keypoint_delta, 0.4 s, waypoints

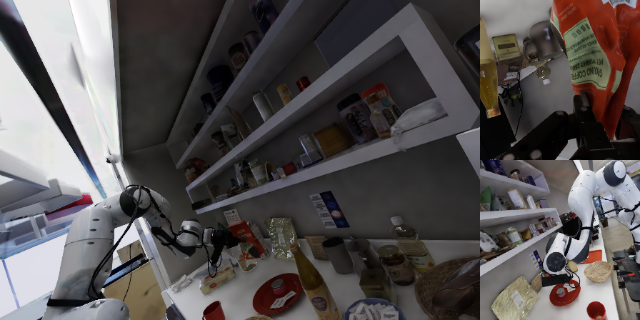R -99 265 1019, 89 39 -25, 38 -30 88, 19. Camera 557, 5 -10 99, 90 43 0

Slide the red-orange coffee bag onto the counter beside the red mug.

R420596618513485520497496486
